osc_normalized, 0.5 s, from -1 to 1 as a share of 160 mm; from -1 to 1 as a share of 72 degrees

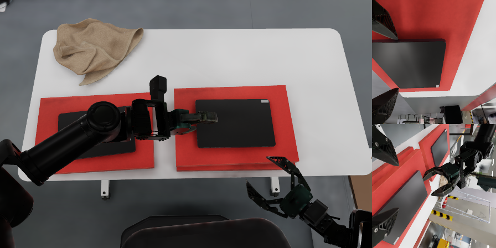R 272 -193 143, 72 62 -30, 68 -70 21, 85. L 410 -83 99, 13 -77 -62, 0 -62 78, 96. Camera 147 15 884, 33 -3 -95, -3 -100 2

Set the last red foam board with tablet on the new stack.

[0.075, 0.112, -0.015, 0.082, 0.142, 0.048, -0.78, 0.003, 0.435, 0.279, 0.017, -0.021, 0.022, -1.00]
